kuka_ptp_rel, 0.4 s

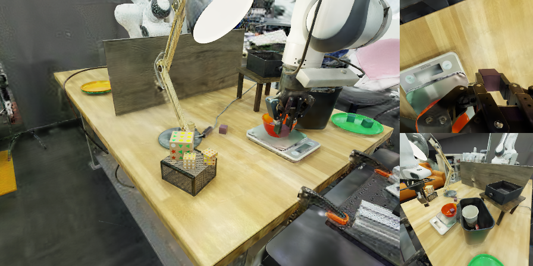R joints 8 -7 3 -168 12 162 19, 339 61 121, 2 6 -100, 35 93 7, 27. Camera 35 587 423, 68 -54 -49, -61 -79 1

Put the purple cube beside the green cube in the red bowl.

PTP_REL {A1 -4.68, A2 2.34, A3 -3.50, A4 5.58, A5 -5.13, A6 -3.92, A7 -3.45}
GRIP(0.0)
